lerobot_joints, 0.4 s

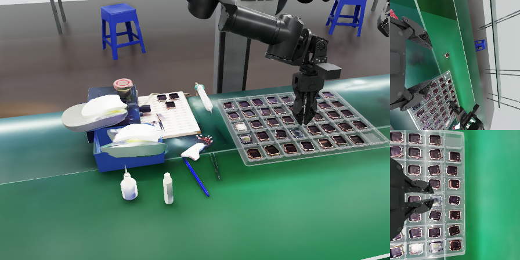R joints -68 -12 102 -87 -139 3 -70, 395 56 46, 20 0 -98, -2 -100 0, 13. L joints 33 9 61 -139 0 45 -76, 267 459 247, 76 -28 -59, -36 -93 -2, 92. Camera 1150 -482 650, -78 18 -60, 22 98 0
{"right_j1.pos": -67.9, "right_j2.pos": -12.0, "right_j3.pos": 102.0, "right_j4.pos": -86.7, "right_j5.pos": -139.0, "right_j6.pos": 2.6, "right_j7.pos": -69.8, "right_grip.pos": 14, "left_j1.pos": 32.5, "left_j2.pos": 8.7, "left_j3.pos": 60.9, "left_j4.pos": -139.3, "left_j5.pos": 0.1, "left_j6.pos": 44.6, "left_j7.pos": -76.2, "left_grip.pos": 100}

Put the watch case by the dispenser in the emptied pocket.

{"right_j1.pos": -70.1, "right_j2.pos": -13.3, "right_j3.pos": 100.1, "right_j4.pos": -90.4, "right_j5.pos": -140.9, "right_j6.pos": 2.2, "right_j7.pos": -73.5, "right_grip.pos": 91, "left_j1.pos": 32.5, "left_j2.pos": 8.7, "left_j3.pos": 60.9, "left_j4.pos": -139.3, "left_j5.pos": 0.1, "left_j6.pos": 44.6, "left_j7.pos": -76.2, "left_grip.pos": 100}
